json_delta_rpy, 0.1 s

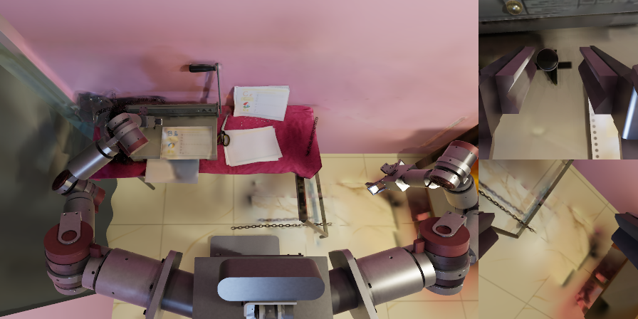R 308 -467 155, 29 0 -96, 63 -76 19, 82. L 560 394 108, 45 0 -89, -4 -100 -2, 35. Camera 21 52 1181, 33 -1 -94, 0 -100 1

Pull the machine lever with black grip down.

{"left": {"position": {"x": 0.9, "y": -13.2, "z": 18.5}, "rotation": {"roll": 3.8, "pitch": -4.4, "yaw": -6.5}, "grip": 0.49}}
